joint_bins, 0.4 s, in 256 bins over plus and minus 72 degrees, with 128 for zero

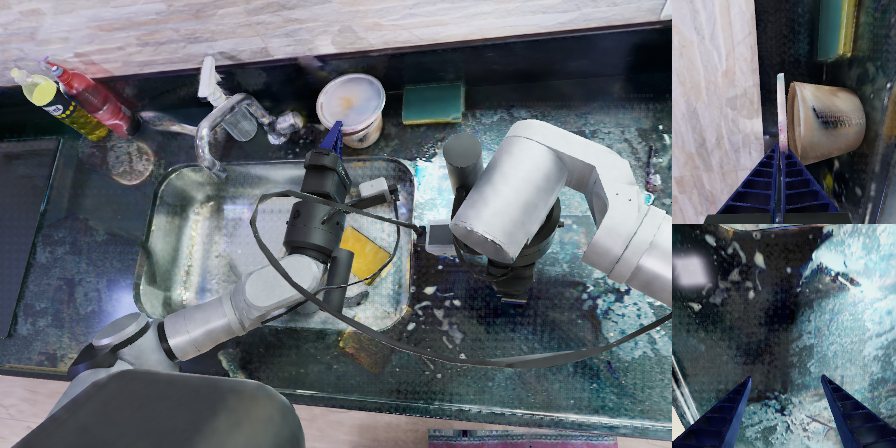R joints -70 -71 55 -115 -86 90 -116, 342 -226 250, 0 4 -100, 100 -6 0, 75. L joints -42 26 -59 -86 -51 55 81, 573 50 243, 98 -15 -8, -8 1 -100, 6. Camera 150 -200 1005, 30 29 -91, 9 -96 -27

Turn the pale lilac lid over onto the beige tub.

128 128 128 128 128 128 128 182 128 128 128 129 127 128 128 53
